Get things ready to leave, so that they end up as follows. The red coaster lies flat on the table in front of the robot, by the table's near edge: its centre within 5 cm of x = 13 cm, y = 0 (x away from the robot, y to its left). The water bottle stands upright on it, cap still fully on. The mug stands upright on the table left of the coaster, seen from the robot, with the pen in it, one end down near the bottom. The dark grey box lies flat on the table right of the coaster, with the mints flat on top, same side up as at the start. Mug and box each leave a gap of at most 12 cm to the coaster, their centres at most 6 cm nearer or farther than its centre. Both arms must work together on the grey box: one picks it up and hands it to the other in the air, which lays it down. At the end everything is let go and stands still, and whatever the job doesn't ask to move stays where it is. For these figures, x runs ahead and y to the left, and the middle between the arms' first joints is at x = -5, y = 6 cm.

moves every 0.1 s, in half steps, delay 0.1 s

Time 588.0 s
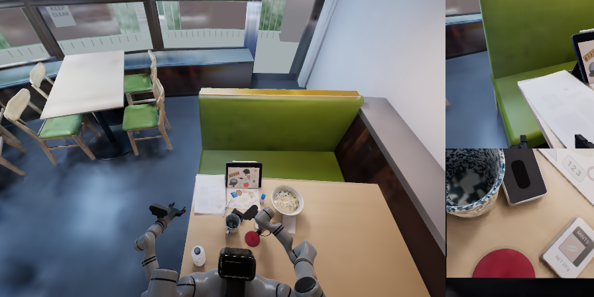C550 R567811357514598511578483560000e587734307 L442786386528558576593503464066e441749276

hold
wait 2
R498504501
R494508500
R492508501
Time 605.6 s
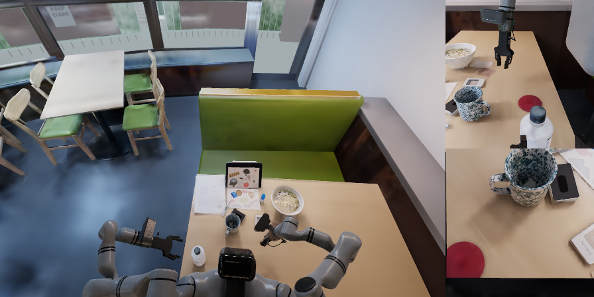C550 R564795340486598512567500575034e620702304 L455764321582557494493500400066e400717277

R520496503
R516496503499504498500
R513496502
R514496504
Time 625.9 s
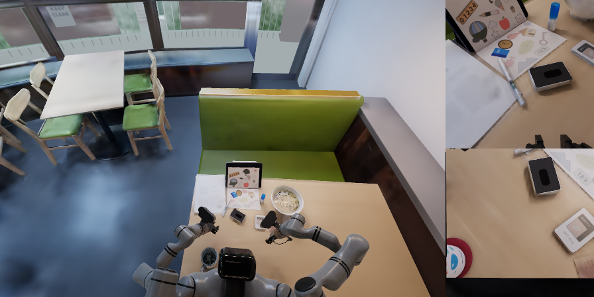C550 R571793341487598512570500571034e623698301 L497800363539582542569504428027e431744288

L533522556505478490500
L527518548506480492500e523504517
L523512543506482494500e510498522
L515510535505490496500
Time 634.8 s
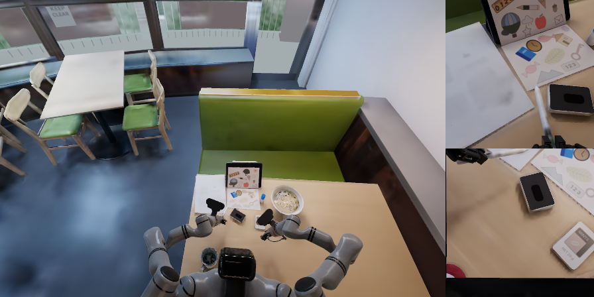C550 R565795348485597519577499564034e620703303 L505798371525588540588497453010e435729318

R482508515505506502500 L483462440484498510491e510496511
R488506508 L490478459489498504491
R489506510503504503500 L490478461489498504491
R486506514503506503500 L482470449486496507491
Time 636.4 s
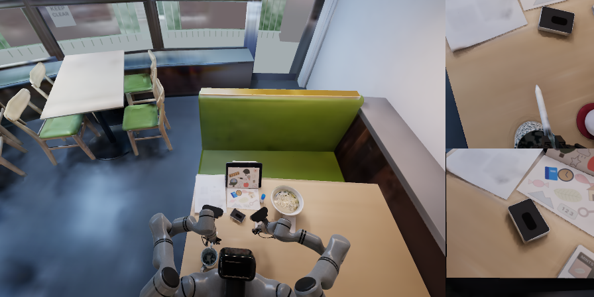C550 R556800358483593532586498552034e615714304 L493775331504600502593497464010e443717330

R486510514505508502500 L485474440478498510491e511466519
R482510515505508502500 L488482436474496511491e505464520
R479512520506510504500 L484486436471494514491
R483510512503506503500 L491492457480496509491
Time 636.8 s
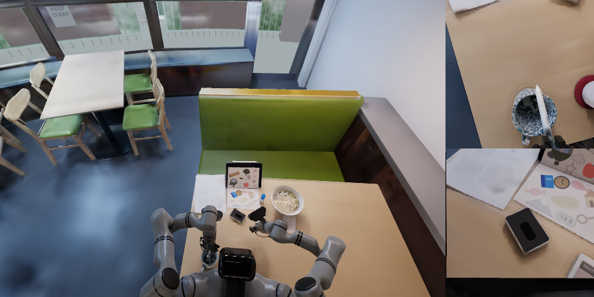C550 R553801362483591537589498546034e612718304 L490771319496599485595499469010e445712333

R483510512503506503500 L494520466485498505491
R479510520506508504500 L494544464484496508491e489498498
R474512522506508506500 L498560475487498505491e484498497
R475512519506510506500 L502556499
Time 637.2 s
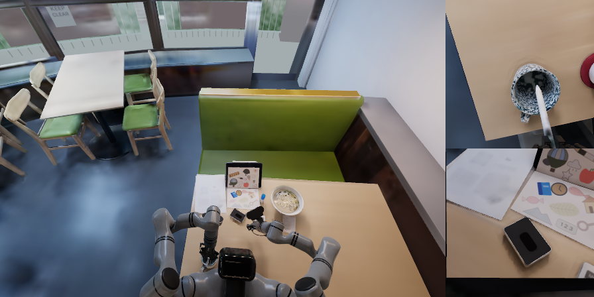C550 R549803366483589541591499541034e608722304 L488777311491596473596501470009e445713333

R482510510503506503500 L501538504
R487508507503502501500 L502532499
R492506507503504501500 L503536501
R490502508 L502534499
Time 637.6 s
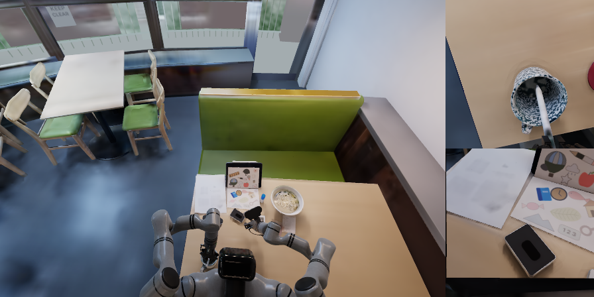C550 R546805368483588545593499537034e606725304 L488785312491596473596501471009e443715331

R491504505501502502500 L504528499
R495502504 L504518499
R495500504 L502514499
R497500503 L502514499
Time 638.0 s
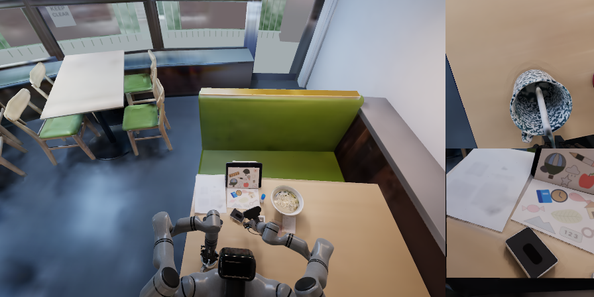C550 R545805369483587545593500536034e604726304 L488790312491596472596501471009e443717330

R497500503503502501500e495510493 L501514497
R494500502e495510493 L501514497
R497502499 L502514499
R497502499 L502514499
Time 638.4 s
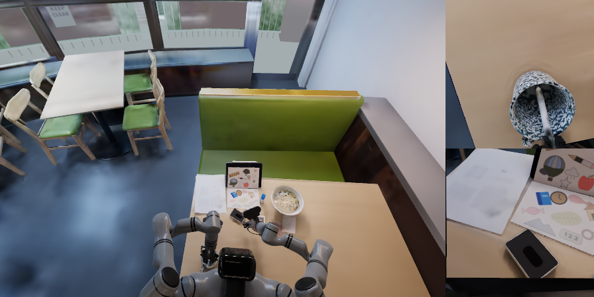C550 R544805370483587547594500535034e604727303 L488792312491596472596501471009e443719329

L502510499
L501504497500500500521
L501502497500500500521
L501502497500500500517
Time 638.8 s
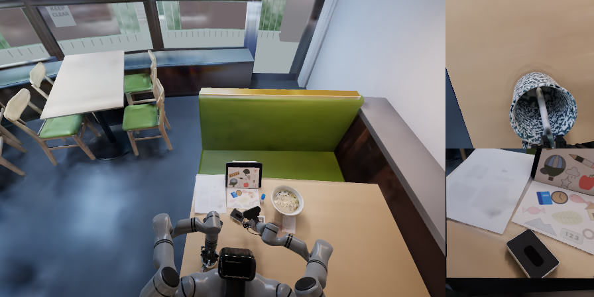C550 R544805369482587547594500535034e604727303 L488794312491596472596501471019e443719329

hold
hold
hold
hold
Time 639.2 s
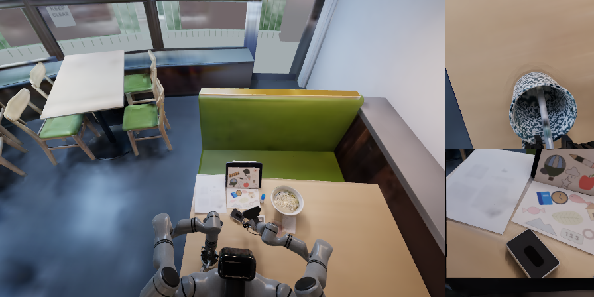C550 R544806369482587547594500535034e603727304 L488794312491596472596501471029e443719329

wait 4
R497502516500508500500 L503486508
R492504531500514500500 L505474515
R480502552501520502500 L509470533507508495536
R476504564501524502500 L509472543513518489536
R477502550500518500500 L506478536511514490524
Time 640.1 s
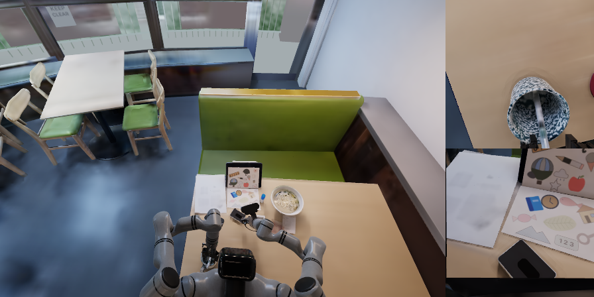C550 R543807377489587548597500523034e596728307 L490790315493597475594499467050e443717330

R475504549500518500500 L506492530511514490506
R477506561501526502500 L508502529513518489500
R473504556503522501500 L505504526511514490500
R472514546501514502500 L504504528515518488500
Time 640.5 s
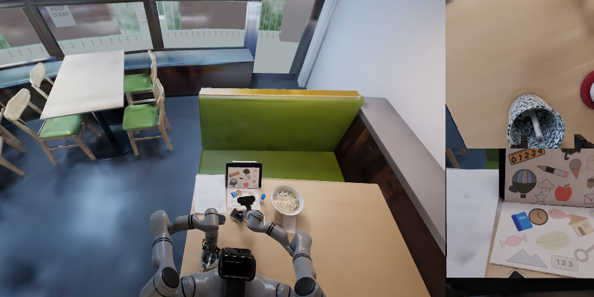C550 R541808389497587549600500506034e583728314 L492788321498599484590494456064e440715331

R477530544500512500500 L508506533518522485500
R482532521498506501500 L508508535517524483500
R473528497 L506508536517524483500
R477516470494496502500 L504506537517522483500
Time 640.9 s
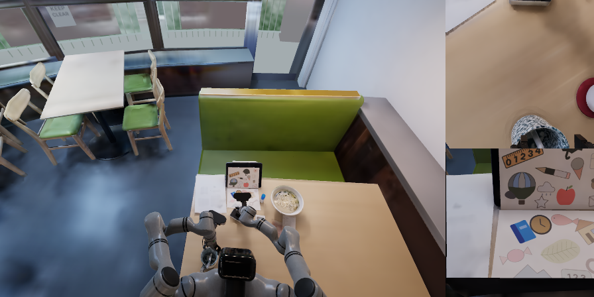C550 R538814395501587549600500499034e572727317 L494789327508600495580491440064e435715328

R475506454492496501500 L504506537519522483500
R474502445492496501500 L504508537519522483500
R479504446491496499500e513496502 L506508536518524485500
R477502447491496499500e510494505 L504506537518522485500
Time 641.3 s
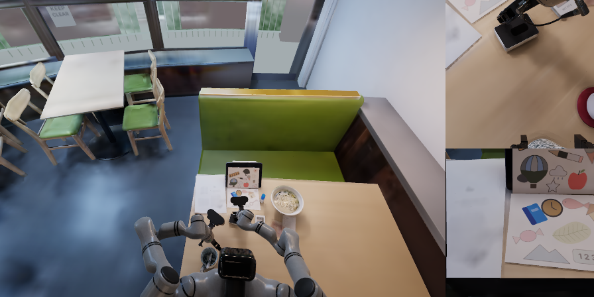C550 R533815386499589545600500502034e572728316 L496791334521598506566490426064e426716323

R481498452491494499500 L506506536517522483500e459512461
R478498450492494501500 L504508535517522483500e459512457
R479502446490496501500 L506508536517522483500
R496474465494494500532 L504508535517520483500
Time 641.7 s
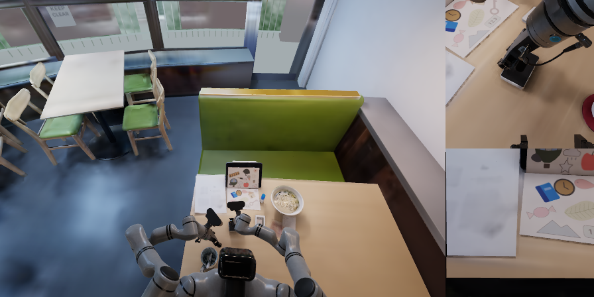C550 R528815376498592539600500505034e574728316 L499792341534593513550494414064e418718316

R514446485496492501532 L503508533516520484500
R524452502500496500521e538470518 L501506521509512490500
R538466489499486498505e556476508 L503508520509510490500
R544466470499472498500 L509510525513518489500
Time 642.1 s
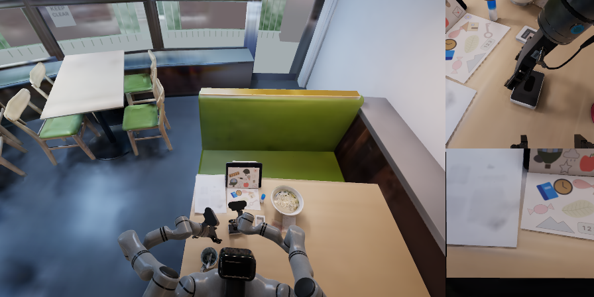C550 R530807371495593537599500511065e580725317 L501793347545587517538499407064e413718311

R549476472497480499500 L504510522509514490500
R553480471497480497500 L510510522511514488500
R552472462497472499500 L513518525512518487500
R548478468497478499500 L512516521509512490500
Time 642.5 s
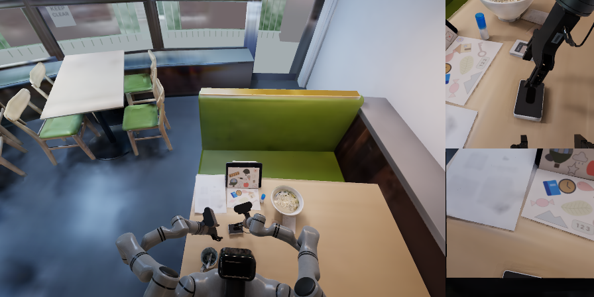C550 R537802365490593534595500530065e594721315 L503795351555582518525505403064e412719309

R549478472497480499500 L523520522509512488500
R546474467498474501500 L529528522512518487500
R545476471498478501500 L526526519509512488500
R540480475500484500500 L526518512505508490500
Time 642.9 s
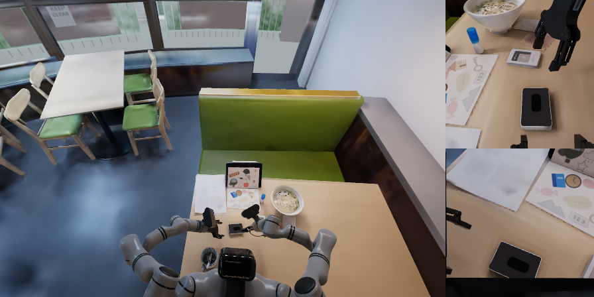C550 R546797358484594530588500547065e606716311 L506800356563576518514512402064e415723308

R531482479500484500500e538486474 L520516510504506492500
R528486482498486501500 L519514510502506493500
R522490484498490501500 L516510509502504495500
R519490487500492500500 L513508506503504497500
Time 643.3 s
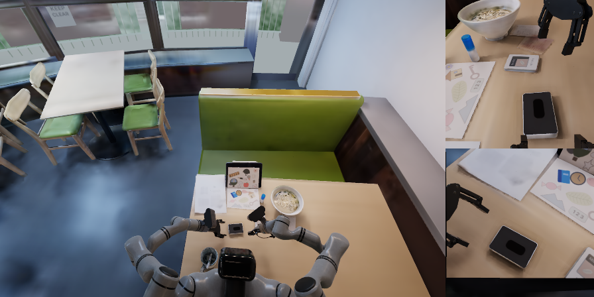C550 R552794354481594527582500557065e614712306 L510804358567572517509515402064e419727308

R512492492 L510504505
R509494495500496500500 L506502506501502497500
R506494494498494501500 L506502506
R508492493500494500500 L506504504501502497500
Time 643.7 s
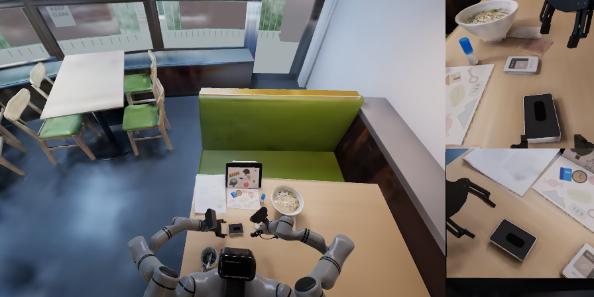C550 R555792352481595526580500560065e616710304 L511806359568571517508516402064e421729308

R510494492500496500500 L508502504
R508494493500494500500 L508504504501502497500
R505494496 L505502502
R502496499
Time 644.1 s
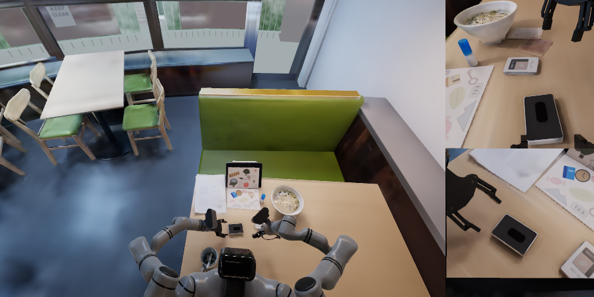C550 R557791351480595525577500563065e618709303 L512807359570570517506517402064e422730308

hold
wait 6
L505502502
L511502502
L511502500
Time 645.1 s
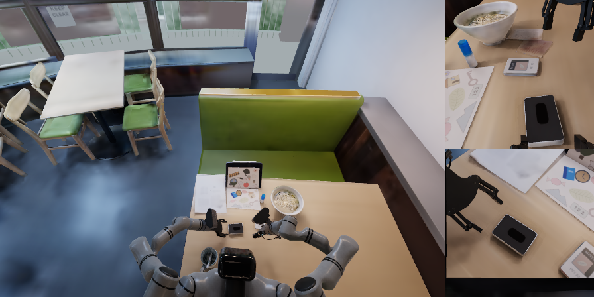C550 R557791351480595525577500564065e618708303 L513807360570570517506517402064e423730308

L511504500
L511506502
L513504502
L513504500
